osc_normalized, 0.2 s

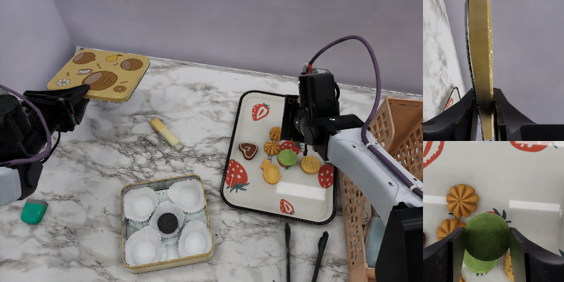R 543 -121 75, 69 8 -72, 10 -100 -1, 45. L 471 358 190, 98 1 -20, 20 1 98, 12. Camera 49 -7 752, 53 10 -84, 19 -98 0

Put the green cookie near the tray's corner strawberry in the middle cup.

[-0.128, 0.127, 0.035, 0.006, 0.000, 0.036, 0.21, 0.000, 0.000, 0.000, 0.000, 0.000, 0.000, 1.00]
